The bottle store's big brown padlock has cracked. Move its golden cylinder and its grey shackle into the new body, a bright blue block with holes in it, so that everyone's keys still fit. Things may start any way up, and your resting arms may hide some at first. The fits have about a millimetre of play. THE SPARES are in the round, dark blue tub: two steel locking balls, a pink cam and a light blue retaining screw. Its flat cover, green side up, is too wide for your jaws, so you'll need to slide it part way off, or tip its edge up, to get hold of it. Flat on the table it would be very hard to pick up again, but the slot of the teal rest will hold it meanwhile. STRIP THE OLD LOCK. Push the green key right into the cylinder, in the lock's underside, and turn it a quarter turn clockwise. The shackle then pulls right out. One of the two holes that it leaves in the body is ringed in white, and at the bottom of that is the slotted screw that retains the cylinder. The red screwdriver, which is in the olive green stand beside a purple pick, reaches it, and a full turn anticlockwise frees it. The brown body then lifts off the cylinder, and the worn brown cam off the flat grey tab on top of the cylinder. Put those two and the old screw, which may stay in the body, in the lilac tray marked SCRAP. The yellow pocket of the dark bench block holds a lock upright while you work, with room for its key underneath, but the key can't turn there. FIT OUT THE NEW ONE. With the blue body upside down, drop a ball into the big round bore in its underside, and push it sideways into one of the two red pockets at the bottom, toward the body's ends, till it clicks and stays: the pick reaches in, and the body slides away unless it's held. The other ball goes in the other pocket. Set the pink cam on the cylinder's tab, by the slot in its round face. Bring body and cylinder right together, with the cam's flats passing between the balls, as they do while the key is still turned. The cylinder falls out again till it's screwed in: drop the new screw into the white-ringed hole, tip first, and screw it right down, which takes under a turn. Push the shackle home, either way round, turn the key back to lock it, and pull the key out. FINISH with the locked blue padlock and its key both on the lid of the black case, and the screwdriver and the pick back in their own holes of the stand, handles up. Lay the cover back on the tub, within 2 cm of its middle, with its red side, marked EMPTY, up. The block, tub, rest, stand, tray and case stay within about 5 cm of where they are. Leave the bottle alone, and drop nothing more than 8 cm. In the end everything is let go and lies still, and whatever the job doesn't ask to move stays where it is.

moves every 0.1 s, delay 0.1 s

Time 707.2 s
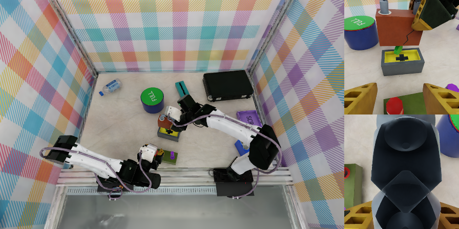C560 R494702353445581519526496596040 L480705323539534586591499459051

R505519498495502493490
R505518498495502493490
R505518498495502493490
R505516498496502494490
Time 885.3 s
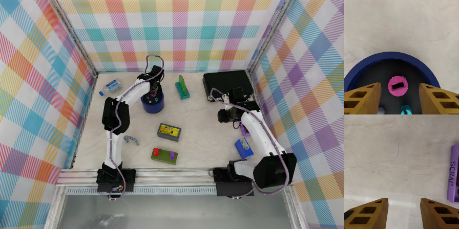C560 R565703365496594534599499515035 L467715419492586551598496522042

L496511495498498501500
L497509496
L498505498
L499502499
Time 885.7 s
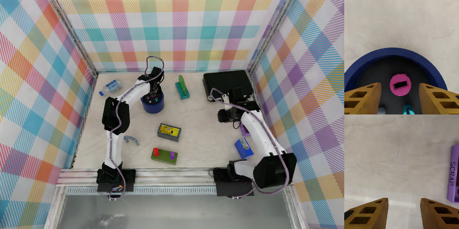C560 R565703365496594534599499515035 L467718418491587549597497523042

L499502499
hold
hold
hold
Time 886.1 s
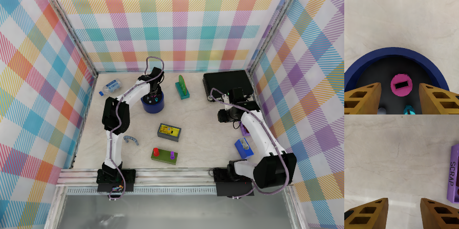C560 R565703365496594534599499515035 L466718418490587549597497524042

L500504500
L501507500
L501510501
L501510501499499500500
L501511501
L501511501
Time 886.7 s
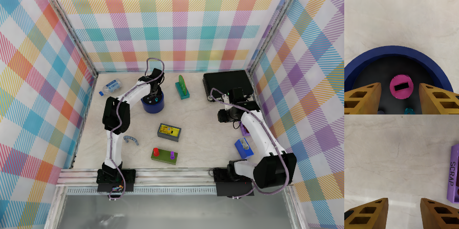C560 R565703365496594534599499515035 L466721418490587548597498524042

L501507501
L501504501
L501502501
hold
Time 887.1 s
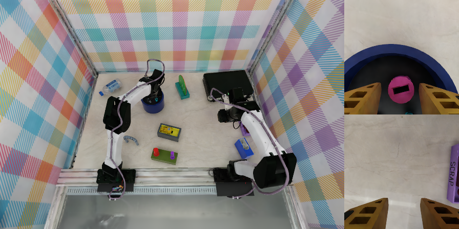C560 R565703365496594534599499515035 L466723418490587548597497525042

hold
hold
hold
hold
hold
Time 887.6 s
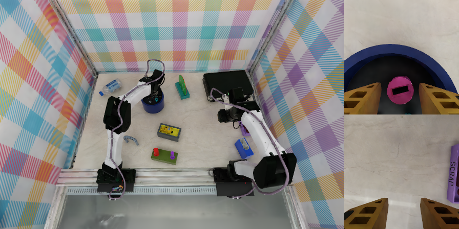C560 R565703365496594534599499515035 L467723418490587548597498525042

hold
hold
R500500500500500500509 L500500500500500499460
R500500500500500500509 L500500500500500499460
R500500500500500500505 L500500500500500499474
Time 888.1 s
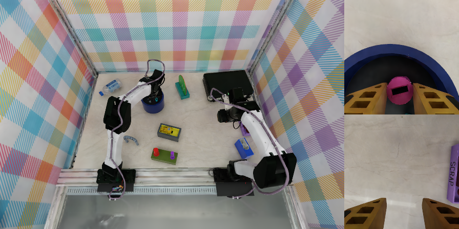C560 R565703365496594534599499515043 L467723418490587548597497525027

L500500500500500500474
L500500500499500500474
hold
L499486499
L500472499
L503460495497501496490
L506452492496502493490
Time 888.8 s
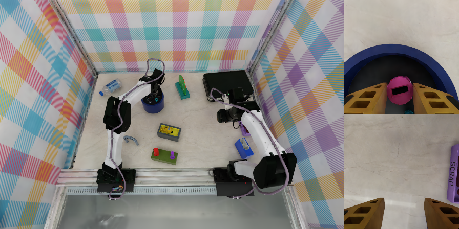C560 R565703365496594534599499515043 L467719419490587548597497525027

L511459481491504487490
L514465471487505482490
L517468466485506478490
L519463465486505475490
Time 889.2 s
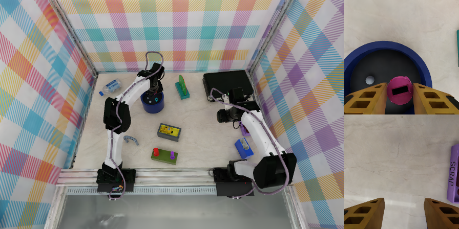C560 R565703365496594534599499515043 L472714414502592539597489522027

L519456468488503473490
L521451469490502471490
R490499502501499505500 L523448471491502470490
R481499503502498509500 L523449473491501470490
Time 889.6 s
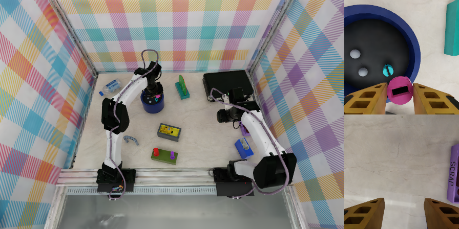C560 R565703365496594534599499515043 L477710406522594526593472524027

R467497507503497516500 L523452475491500470490
R457496510504497521500 L523453477492500469490
R465495509504498517500 L517457481495500476490
R463494511504499519500 L516459482495500476490
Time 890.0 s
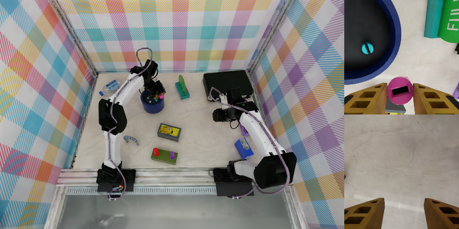C560 R555702366481591536597513519043 L483705402543589517584454529027

R460493513505499521500 L517461483494499474490
R466494511504499518500 L514466486496499478490
R463492513504498520500 L514464488496499476490
R459489516505498522500 L516460490496499474490
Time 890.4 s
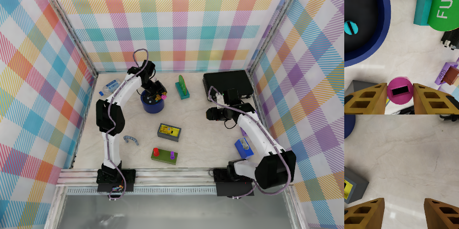C560 R547701368466585539594528520043 L486703398555583511575445537027

R465491514505498518500 L514461492498500477490
R462491516505498519500 L513460492498499476490
R459490518505498521500 L514460492497499474490
R465491516504498518500 L511461492498500477490
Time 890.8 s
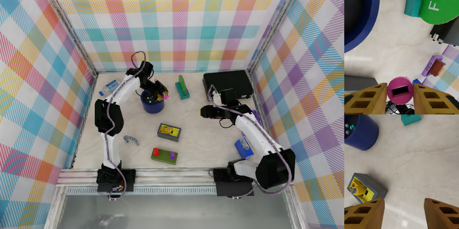C560 R536699372450576542587543524043 L490702397568573507564437544027

R462489517505497520500 L510460494498500475490
R459485518507497522500 L510459493497500473490
R465487515506497518500 L508462492498500477490
R461484516506496520500 L507460493498501475490
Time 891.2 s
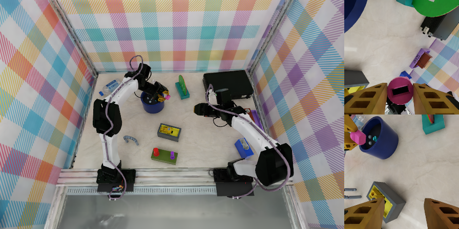C560 R527697374437565543578556528043 L492701396578562505551431552027

R458480518507496522500 L507459493498501473490
R464484514506497518500 L505459492499501476490
R462482513507496520500 L503460491499502475490
R459478514508496522500 L502460491498503473490
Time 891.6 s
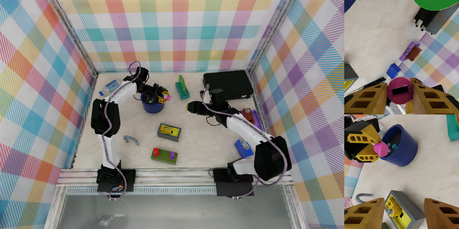C560 R517694377427552544567567532043 L493701395587549503539429558027

R465481512507497519500 L501461490500503477490
R465480509507496519500 L498462489499504477490
R468478508508497518500 L497462488500505478490
R468479507508496518500 L496463486500505478490
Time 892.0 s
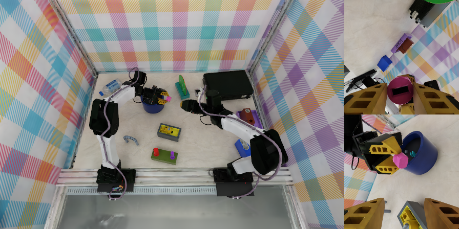C560 R507691380418537544554575537043 L493701393593536501527429565027

R474483506506497514500 L496463488502505481490
R479486507505498511500 L496463489503505483490
R483489508504499507500 L496462490505506485490
R484493508503499505500 L495464489505506486490
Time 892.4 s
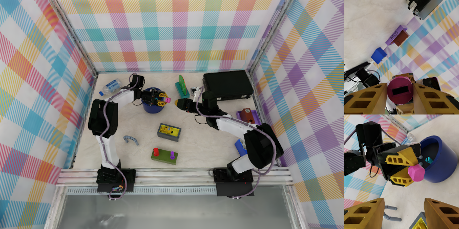C560 R501689380414527543545579541043 L492702392597526499520429568027

R485494509503500504500 L494466489504505487490
R486491510503500504500 L494468488504505488490
R486488512504501504500 L494468488504505489490
R486486514505501504500 L494467489505505489490
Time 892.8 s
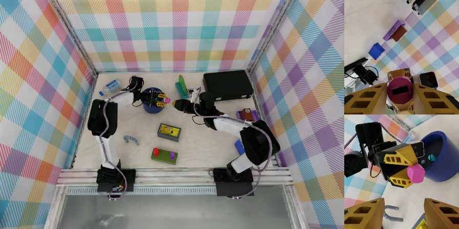C560 R498692380413528541544581540043 L492702390598521498517430569027

R487485514505502503500 L495467489505505490490
R490485513505502503500 L495468490505504491490
R493486512505502503500 L496468492505504492490
R494487512505502503500 L496468492506504492490
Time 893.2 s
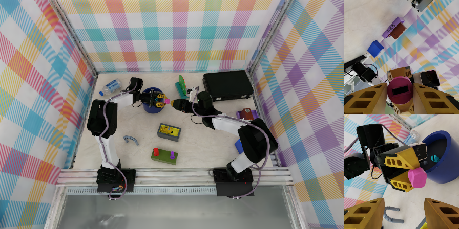C560 R497691381412527540543581541043 L491701390598519497516430570027

R494487511504502503500 L496468492506504492490
R494487511504502503500 L495469492506504492490
R495488509504502502500 L496473493505504494490
R497492506503502501500 L498482495503503495490
